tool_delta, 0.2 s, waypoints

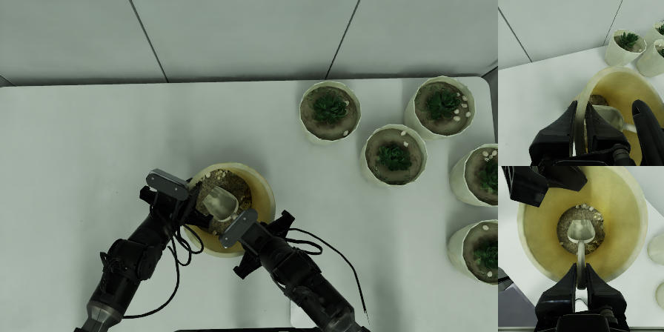R 4 973 24, -31 90 32, 66 -5 75, 11. L -108 964 112, 37 70 61, 91 -12 -40, 11. Camera 1146, 0 99 16, 100 0 0

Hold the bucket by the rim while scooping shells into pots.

R489502501498512501489 L506514488507506508489
